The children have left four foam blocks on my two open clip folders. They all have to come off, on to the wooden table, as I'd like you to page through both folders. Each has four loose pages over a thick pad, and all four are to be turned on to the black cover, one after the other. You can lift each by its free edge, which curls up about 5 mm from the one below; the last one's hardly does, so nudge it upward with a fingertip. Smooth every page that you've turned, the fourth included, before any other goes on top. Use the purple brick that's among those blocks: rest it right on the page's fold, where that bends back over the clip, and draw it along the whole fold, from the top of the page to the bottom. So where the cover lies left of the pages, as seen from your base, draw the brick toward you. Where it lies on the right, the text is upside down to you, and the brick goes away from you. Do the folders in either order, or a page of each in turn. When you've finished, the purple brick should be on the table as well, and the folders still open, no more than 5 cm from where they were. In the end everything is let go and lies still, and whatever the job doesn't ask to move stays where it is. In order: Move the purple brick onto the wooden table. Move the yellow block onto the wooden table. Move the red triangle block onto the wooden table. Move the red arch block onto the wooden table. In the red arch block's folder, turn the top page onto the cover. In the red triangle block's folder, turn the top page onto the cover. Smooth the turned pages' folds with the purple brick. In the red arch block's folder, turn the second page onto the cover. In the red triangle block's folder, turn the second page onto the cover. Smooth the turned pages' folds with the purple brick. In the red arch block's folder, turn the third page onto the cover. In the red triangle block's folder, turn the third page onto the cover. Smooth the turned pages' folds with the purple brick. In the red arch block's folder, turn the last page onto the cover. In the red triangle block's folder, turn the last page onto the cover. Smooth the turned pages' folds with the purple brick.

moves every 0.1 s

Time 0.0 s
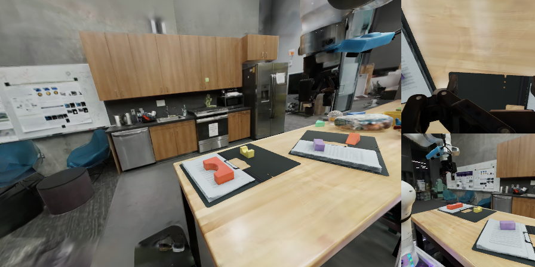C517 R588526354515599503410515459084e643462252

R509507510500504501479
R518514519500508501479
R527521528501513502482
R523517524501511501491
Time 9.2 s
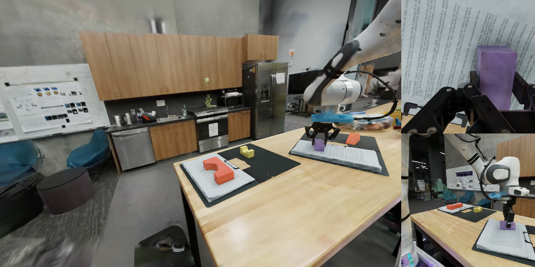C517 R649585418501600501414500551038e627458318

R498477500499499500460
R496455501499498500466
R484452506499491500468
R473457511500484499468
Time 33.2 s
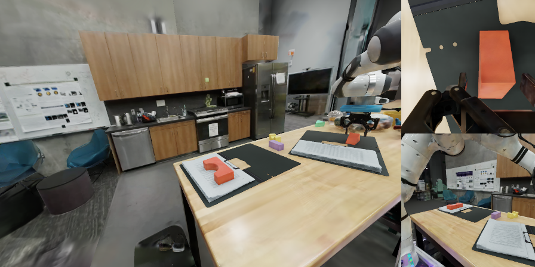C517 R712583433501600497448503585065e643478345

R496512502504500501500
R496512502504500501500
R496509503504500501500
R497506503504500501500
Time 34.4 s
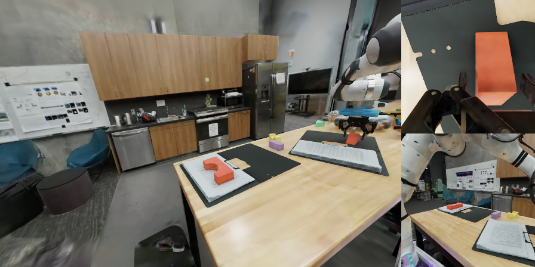C517 R711587434501600499449501586065e643479345

R499496498
R499496498
R499498499
hold
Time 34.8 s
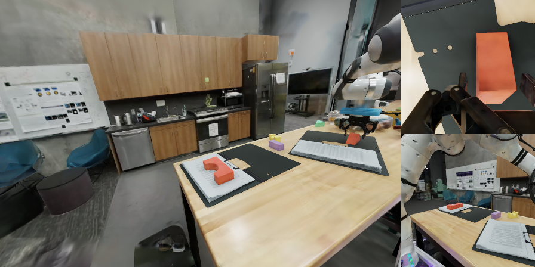C517 R711586434500600500449500586065e643478345

hold
hold
hold
R501500500500500500460
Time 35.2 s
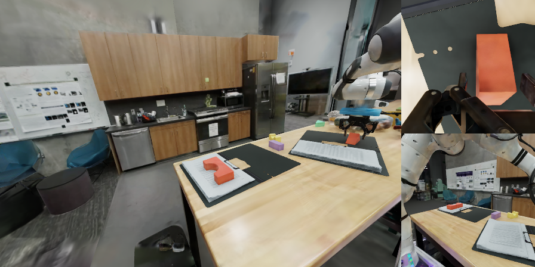C517 R711586434500600500448500586063e643478344

R501500500500500500460
R501500500500500500460
R501500500500500499460
R498476499500500499460
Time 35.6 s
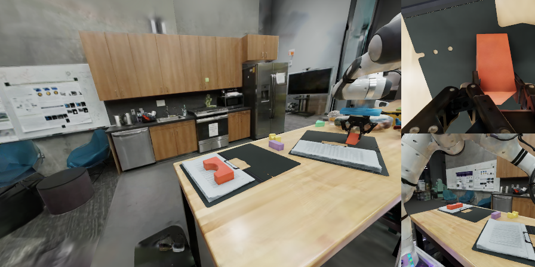C517 R711586434500600500448500586035e643477344

R495452498500500499464
R482451490500499500466
R469458481498500500467
R459472472497500500467
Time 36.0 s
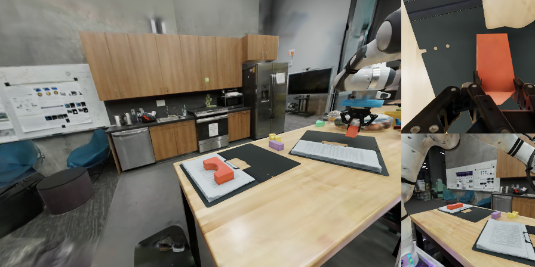C517 R707574434499600503446497584033e641472339

R465487473496501499490
R463496471496502499490
R464499470497503498490
R461501469498503497490
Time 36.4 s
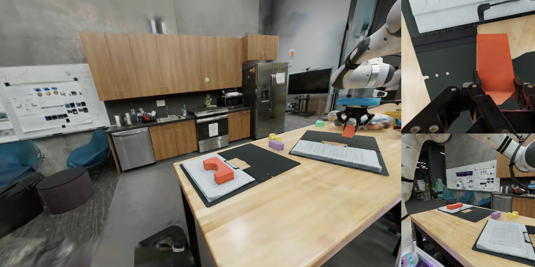C517 R696572427498600501445498584033e637466331

R468500474499503497490
R466498473499503498490
R465497472500503498490
R462498471500503498490
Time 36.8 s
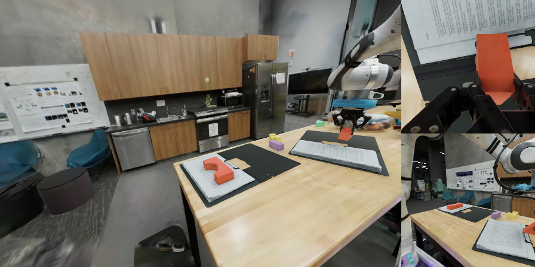C517 R685573421498600500445499584033e634461324

R469497475500503497490
R467497475500502498490
R465497475500502498490
R461498474500503498490
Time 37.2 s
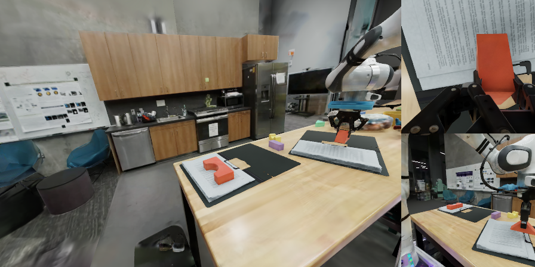C517 R674573414498600500445499583033e632457316

R468498478500503497490
R467497477501503497490
R466497476501503498490
R462498474501503498490
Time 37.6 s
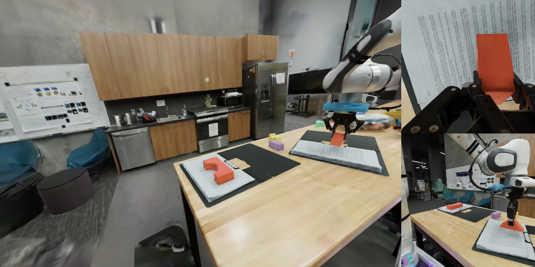C517 R663574408499600499444500583033e631454308

R469497479501503498490
R468497478501503498490
R467497478501503498490
R464498476501503498490
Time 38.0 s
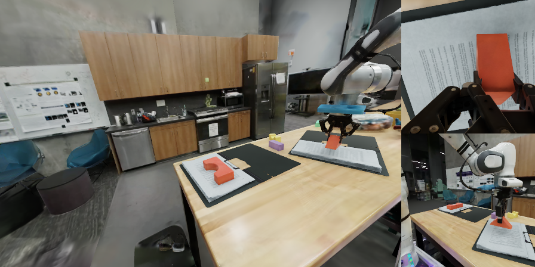C517 R652574402499600499444500583033e630453300

R470498480501503498490
R469497479501502498490
R468497479501503498490
R464498477501503498490
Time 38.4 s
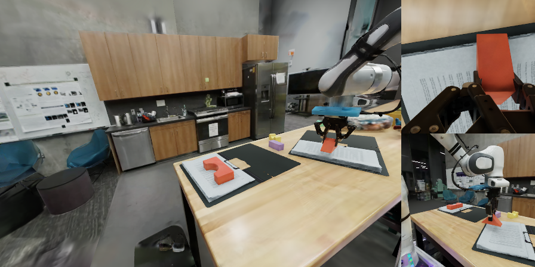C517 R641574396499600499444500583033e630452293

R470498481501503498490
R469498481501503498490
R468497480502503498490
R464497478502503498490
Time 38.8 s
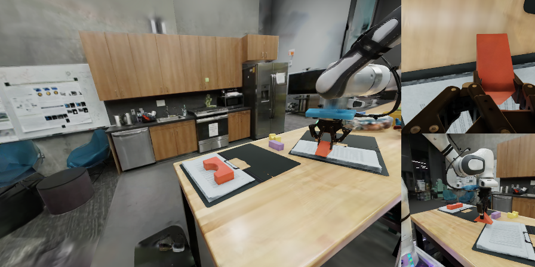C517 R630574390499600499443500582033e629452286

R470497482502503498490
R469497481502503498490
R468497481501503498490
R464498479501503499490
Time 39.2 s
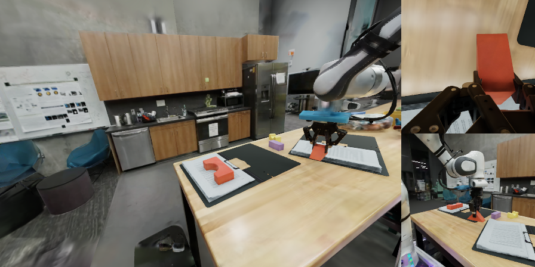C517 R620575384500600499443501582033e629452280

R470498483501503499490
R468498482501503499490
R465497481501503500490
R460497479501503500490
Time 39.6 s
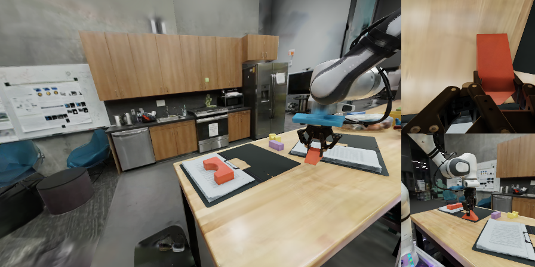C517 R610575378501600499442501581033e629452276

R466497482501504501490
R465497481501504501490
R464497480501504501490
R459497479501503501490
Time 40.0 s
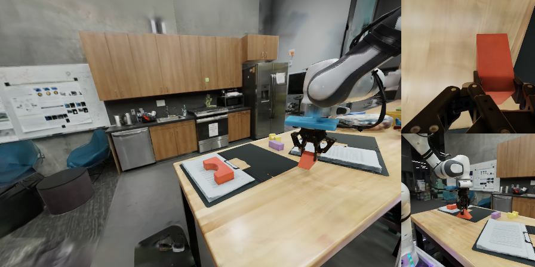C517 R599575372501600499442501581033e629453272

R465497482501503500490
R464497482501504500490
R463498481500504501490
R459498479500504501490
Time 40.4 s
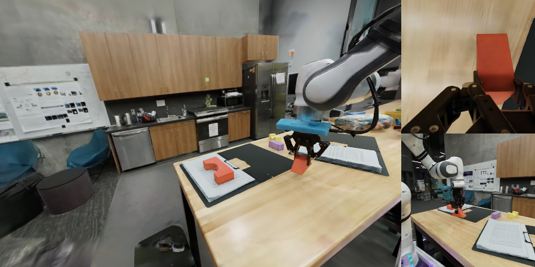C517 R589576366501600500441501581033e629454270

R465498483500503501490
R471506486501503501490
R477512490501504501490
R481516492500504501490
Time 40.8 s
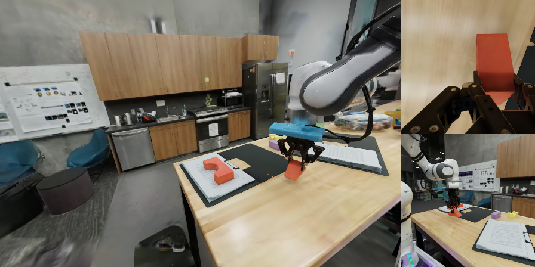C517 R581578361501600501441500581033e629454270

R483517493500504501490
R484516496499504501490
R485514497499504501490
R487509499499503500490
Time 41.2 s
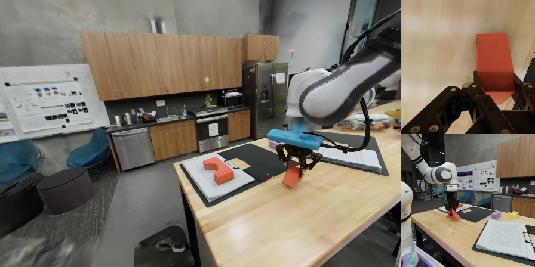C517 R579582359501600501441500581033e628453272

R489508500499503500490
R490508501500503501490
R491509502500504501490
R492510502500504501490
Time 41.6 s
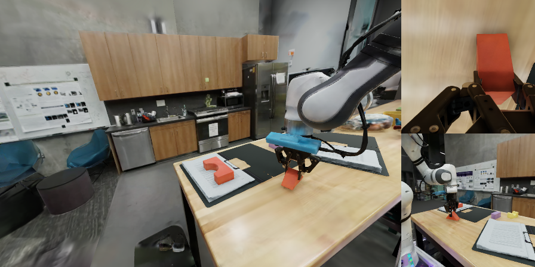C517 R578585359501600501441500581033e627452275

R493509501499504501490
R493506501499503500490
R493503502499503500490
R493501502500503501490
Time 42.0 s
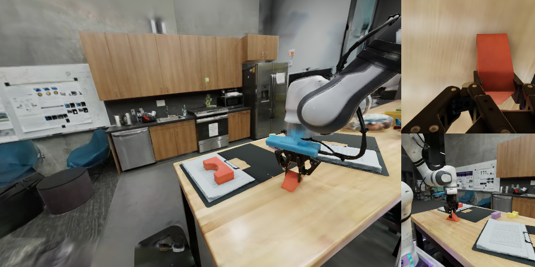C517 R578587359501600500441500581033e626452276

R493500503500503501490
R493500503500503501490
R494500502500503500490
R495500502
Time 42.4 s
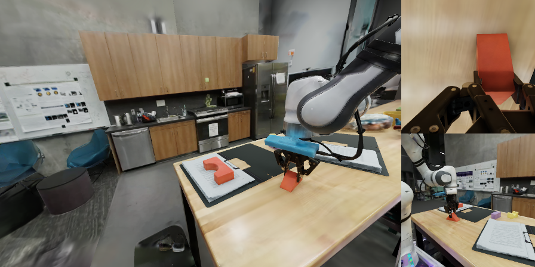C517 R577587359501600501443500582033e626452277

R496500502
R498500502
hold
hold
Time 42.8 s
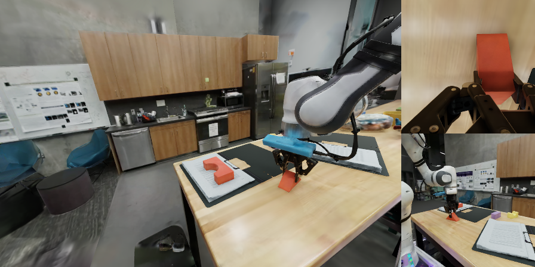C517 R576587359500600500444500583033e625452278

hold
hold
hold
hold
R501499500500500500530
